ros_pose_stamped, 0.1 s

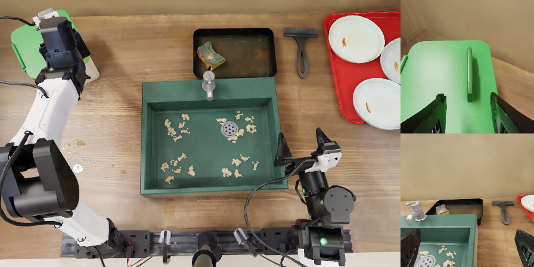R 246 -232 203, 99 13 -2, 13 -99 -11, 94. L 520 373 211, 74 45 -51, 51 -86 -1, 45. Camera 30 4 900, 31 1 -95, -2 -100 -1
right_pose: {position: {x: 0.2457, y: -0.2322, z: 0.2033}, orientation: {x: -0.715, y: -0.007, z: -0.694, w: 0.086}}
right_gripper: {position: 0.0938}
left_pose: {position: {x: 0.5197, y: 0.3731, z: 0.2114}, orientation: {x: -0.837, y: -0.229, z: -0.478, w: 0.136}}
left_gripper: {position: 0.0450}

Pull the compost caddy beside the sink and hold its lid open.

left_pose: {position: {x: 0.5544, y: 0.3930, z: 0.1862}, orientation: {x: -0.842, y: -0.224, z: -0.474, w: 0.129}}
left_gripper: {position: 0.0370}
